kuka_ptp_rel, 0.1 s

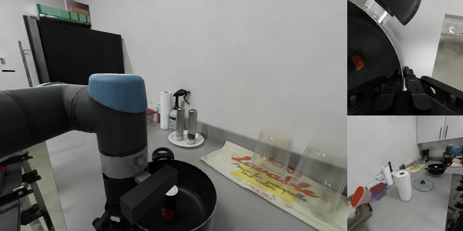R joints -241 -64 116 -142 -90 21, 369 -397 126, -1 0 -100, -99 -13 1, 4. Camera 281 -599 438, 67 68 -31, 72 -70 3

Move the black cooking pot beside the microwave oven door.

PTP_REL {A1 0.60, A2 -1.50, A3 1.48, A4 0.02, A5 0.00, A6 -0.14}
GRIP(0.0)
